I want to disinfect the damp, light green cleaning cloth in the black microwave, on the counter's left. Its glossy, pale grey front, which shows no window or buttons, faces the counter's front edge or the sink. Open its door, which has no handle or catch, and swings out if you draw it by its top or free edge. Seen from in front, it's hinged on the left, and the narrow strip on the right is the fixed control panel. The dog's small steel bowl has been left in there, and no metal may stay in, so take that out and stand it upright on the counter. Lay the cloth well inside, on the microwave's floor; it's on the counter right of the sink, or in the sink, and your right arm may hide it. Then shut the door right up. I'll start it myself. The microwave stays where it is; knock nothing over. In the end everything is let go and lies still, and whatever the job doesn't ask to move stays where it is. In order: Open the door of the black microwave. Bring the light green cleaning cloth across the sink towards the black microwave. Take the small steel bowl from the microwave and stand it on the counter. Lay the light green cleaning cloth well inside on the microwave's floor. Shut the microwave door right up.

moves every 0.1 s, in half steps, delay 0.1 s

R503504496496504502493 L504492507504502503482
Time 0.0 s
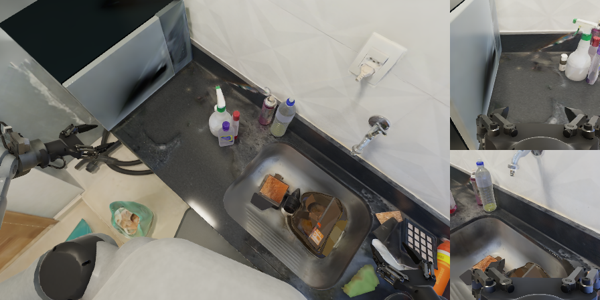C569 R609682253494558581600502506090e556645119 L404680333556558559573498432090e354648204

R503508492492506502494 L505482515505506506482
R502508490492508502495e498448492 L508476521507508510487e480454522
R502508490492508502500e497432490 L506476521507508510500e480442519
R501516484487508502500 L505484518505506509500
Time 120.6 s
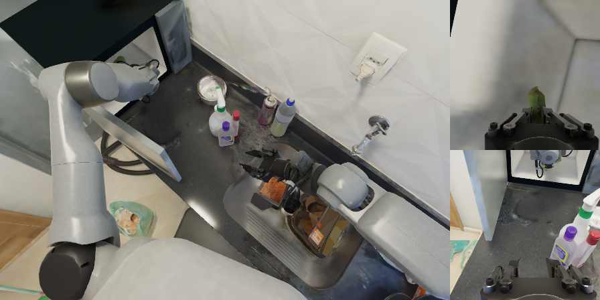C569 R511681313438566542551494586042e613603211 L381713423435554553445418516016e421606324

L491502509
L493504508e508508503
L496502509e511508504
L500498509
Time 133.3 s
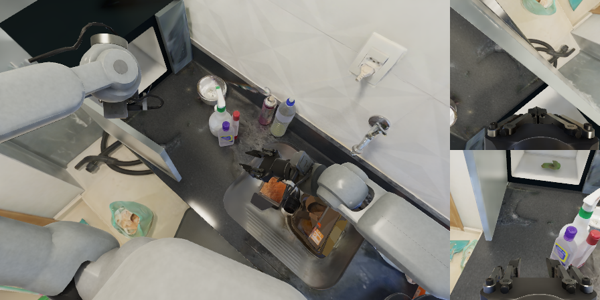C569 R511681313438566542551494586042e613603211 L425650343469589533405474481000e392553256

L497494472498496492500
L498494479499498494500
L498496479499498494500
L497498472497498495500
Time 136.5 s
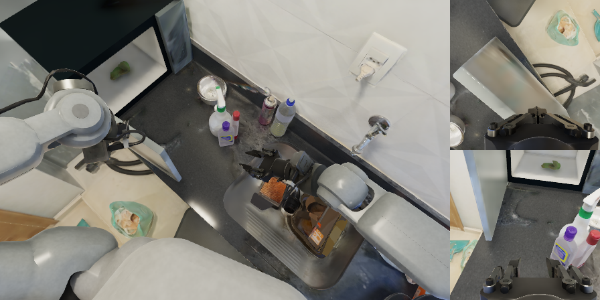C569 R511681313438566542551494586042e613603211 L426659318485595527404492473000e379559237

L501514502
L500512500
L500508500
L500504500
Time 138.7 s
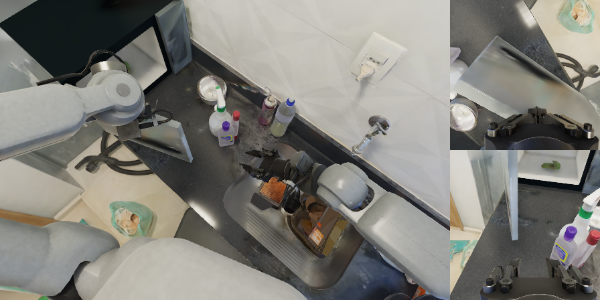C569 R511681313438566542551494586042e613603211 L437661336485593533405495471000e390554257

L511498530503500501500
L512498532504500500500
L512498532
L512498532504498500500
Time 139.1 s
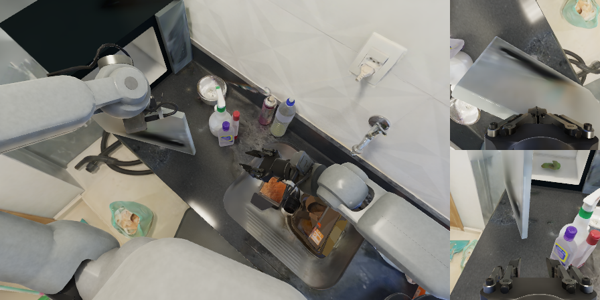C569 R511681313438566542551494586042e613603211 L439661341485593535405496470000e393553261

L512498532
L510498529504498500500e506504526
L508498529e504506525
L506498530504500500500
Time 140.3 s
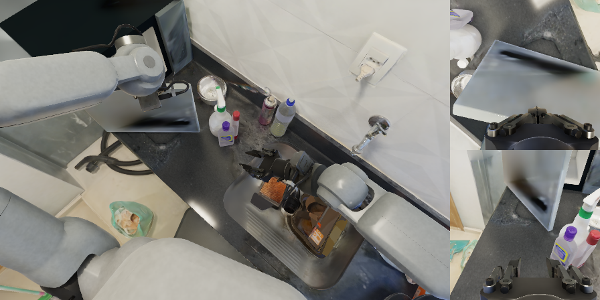C569 R511681313438566542551494586042e613603211 L443662359484590541405498468000e399554273

L500498531504498500500
L499500534e502510521
L499500534504498500500e500510522
L501498533
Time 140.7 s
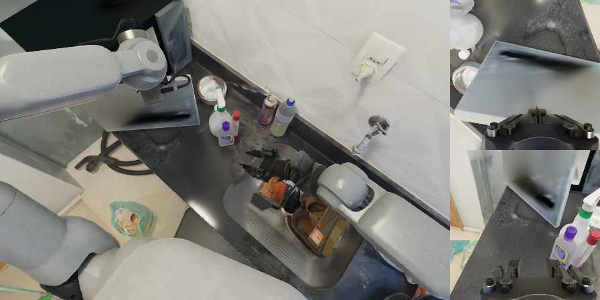C569 R511681313438566542551494586042e613603211 L443662365484589543406499467000e400555276

L500498531504498500500
L500498531
L498498530
L497498533504500500500
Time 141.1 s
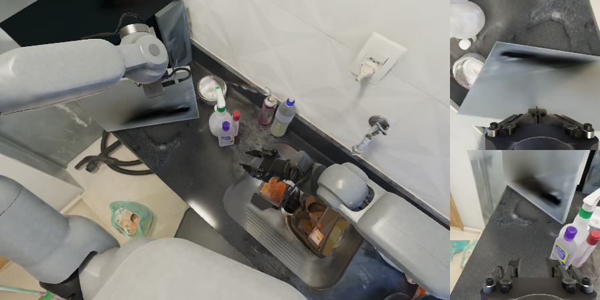C569 R511681313438566542551494586042e613603211 L443662370483588544406499466000e401557279

L495498534
L493500530504498500500
L494500532
L494500532504498500500
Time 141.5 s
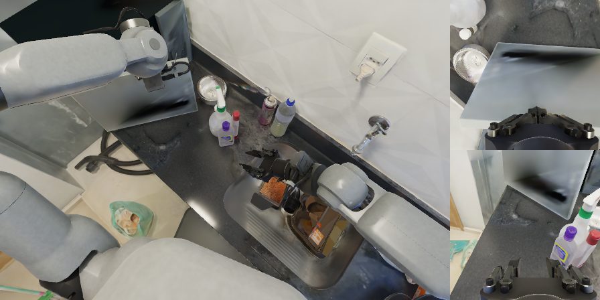C569 R511681313438566542551494586042e613603211 L442662376483587546406500466000e402558282

L492500533
L492500529
L490500530502498499500
L489500530504498500500
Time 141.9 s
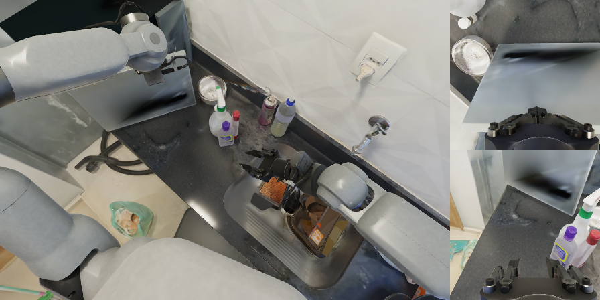C569 R511681313438566542551494586042e613603211 L441662382483586548406501465000e403559284

L487500531
L489500530504498498500e492514515
L487500531e490514516
L489500530504498500500
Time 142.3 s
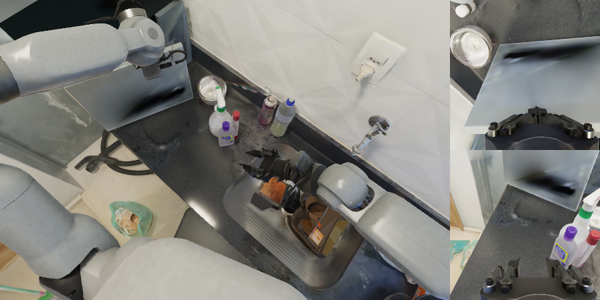C569 R511681313438566542551494586042e613603211 L438662388483585550407502464000e403561287

L490498530
L489500528503498501500
L486498530504498500500
L483500529
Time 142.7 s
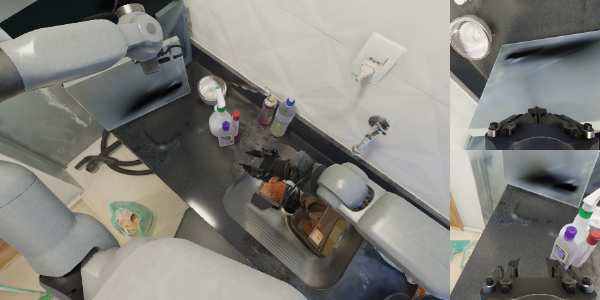C569 R511681313438566542551494586042e613603211 L437662393482584552407503464000e403562289

L482500527504498498500
L481500528
L481500528503498501500
L482500527
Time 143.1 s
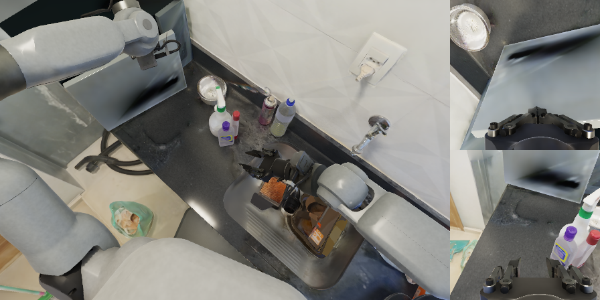C569 R511681313438566542551494586042e613603211 L433662398482583553407504463000e402564291

L485502523504498500500e490514512
L485500523e488514511
L488500517
L492498515
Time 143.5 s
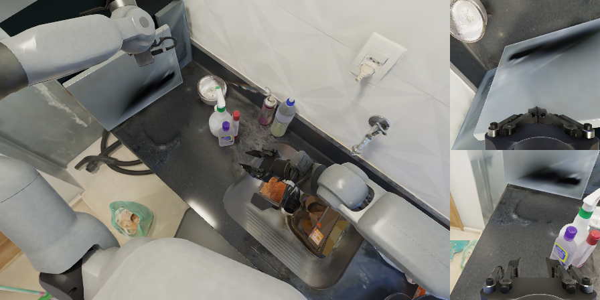C569 R511681313438566542551494586042e613603211 L431662402481582555408504462000e401566293

L492500515
L489500514
L489500514502498499500
L488500513
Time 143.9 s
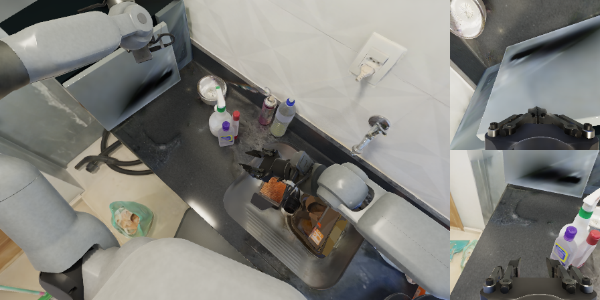C569 R511681313438566542551494586042e613603211 L429662405482581555408505462000e401566294

L488500513
L489500510
L491500509
L491502509
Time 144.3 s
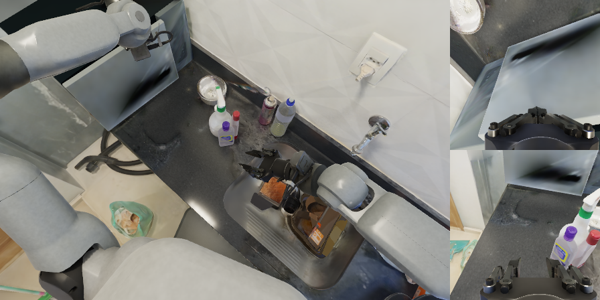C569 R511681313438566542551494586042e613603211 L428662406482581555408505462000e401567294

L491500509
L489500510
L493500508
L492502506
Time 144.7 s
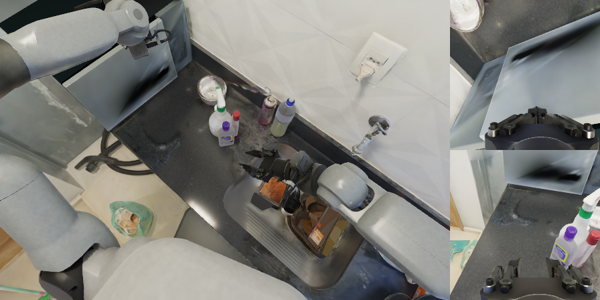C569 R511681313438566542551494586042e613603211 L427662408482581555408505462000e401568295

L492502506
L490500507
L488500508
L489500510
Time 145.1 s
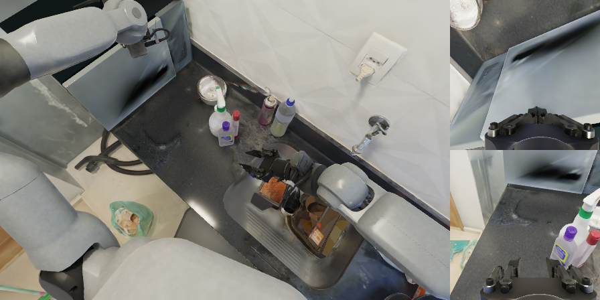C569 R511681313438566542551494586042e613603211 L426662409482581555408505462000e401568295

L492502506
L495500503
hold
hold
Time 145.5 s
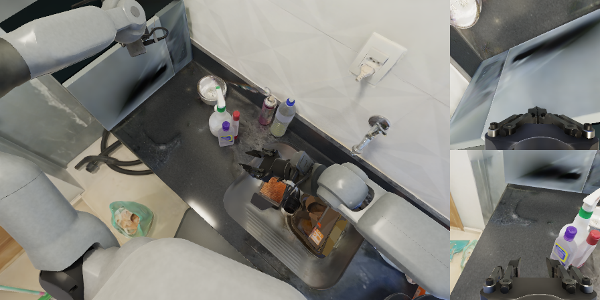C569 R511681313438566542551494586042e613603211 L425662410482581555408505462000e400568295

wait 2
L505498493503500501514
L512494483503500501506
L519494475
L523492475
L526492476
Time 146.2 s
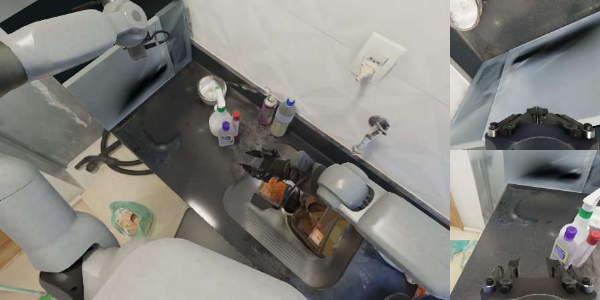C569 R511681313438566542551494586042e613603211 L427661406481581556408505461003e400567293

L524488477500500500521
L521486476500500500521
L523484475500500500516
L523484475500502500505
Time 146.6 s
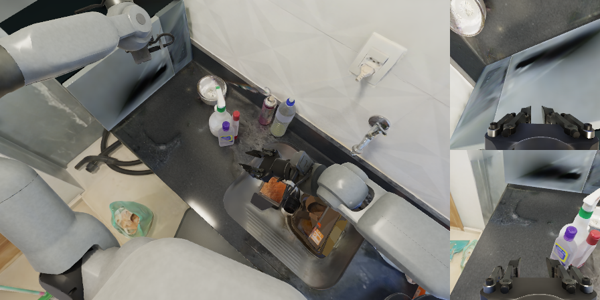C569 R511681313438566542551494586042e613603211 L430659402481581556408505461022e400565291

L524486477
L520486477
L520488477
L513490486
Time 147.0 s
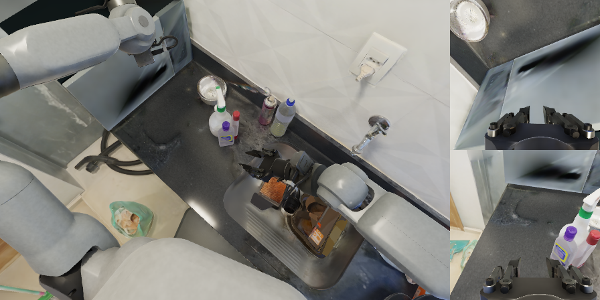C569 R511681313438566542551494586042e613603211 L433657398481581556408505461023e400563289

L513492486500500500527e494500496
L512490485500500500526
L517490485501500497519
L513492486500500500505
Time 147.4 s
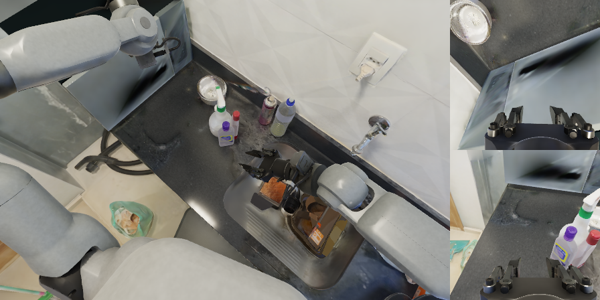C569 R511681313438566542551494586042e613603211 L434656395481581556408505461046e400563288

L513494486
L512492487
L512490487
L511492490
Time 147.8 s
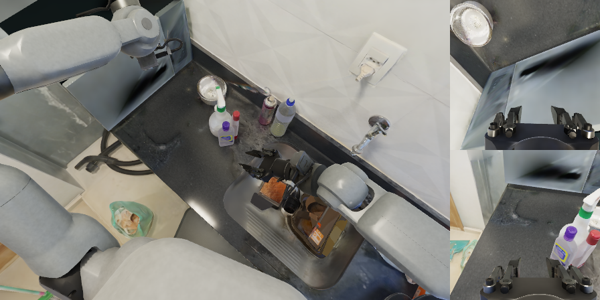C569 R511681313438566542551494586042e613603211 L436655393481581555408505461048e400562287

L511494490
L511494490
L511492490
L511492490
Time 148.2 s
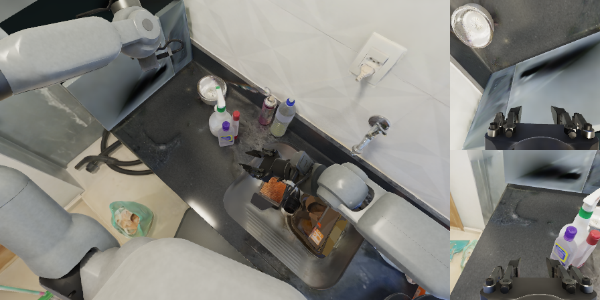C569 R511681313438566542551494586042e613603211 L437654391481581555408505461048e400561286

L511494490
L511494490
L511492490
L511492490
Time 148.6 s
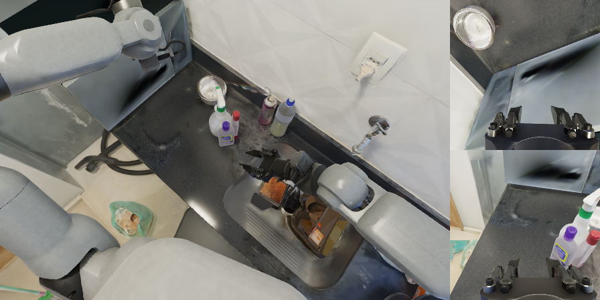C569 R511681313438566542551494586042e613603211 L438653390481581555408505461048e400561285

L511494490
L507496492
L506496495
L505496497
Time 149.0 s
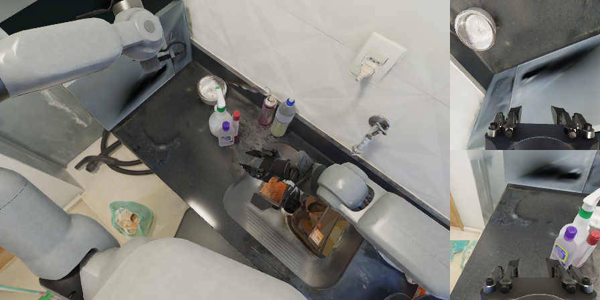C569 R511681313438566542551494586042e613603211 L438652389481581556408505461048e400560284

L505496497
L505498497
L504498498
hold
hold
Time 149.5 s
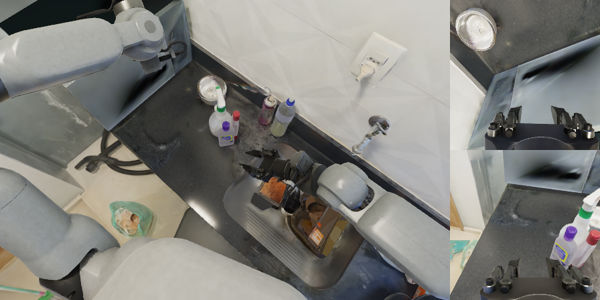C569 R511681313438566542551494586042e613603211 L439652389481581556408505461048e400560284

hold
hold
hold
hold
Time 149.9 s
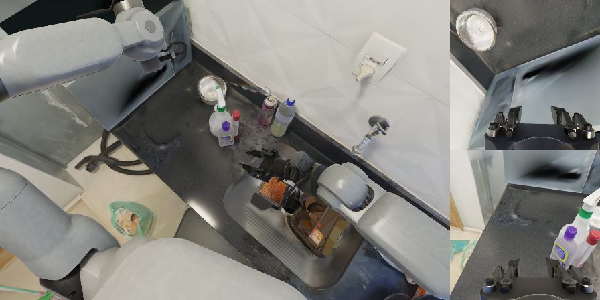C569 R511681313438566542551494586042e613603211 L439652389481581556408505461048e400560284

hold
hold
hold
hold
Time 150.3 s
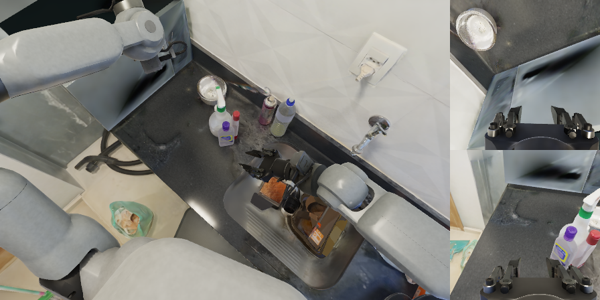C569 R511681313438566542551494586042e613603211 L439652389481581556408505461048e400560284

hold
hold
hold
hold
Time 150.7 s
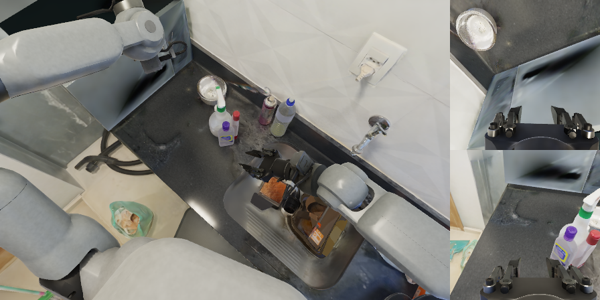C569 R511681313438566542551494586042e613603211 L439652389481581556408505461048e400560284

done
